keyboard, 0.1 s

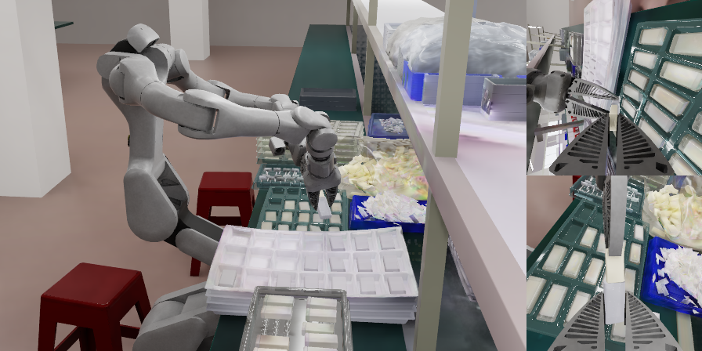R 177 709 1697, 10 84 54, 97 -20 14, 34. L 157 675 1774, 24 48 -84, -13 88 46, 12. Camera 808, 0 34 94, 100 0 0

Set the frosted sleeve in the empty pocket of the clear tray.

R> f1 s1 x10 L> x9
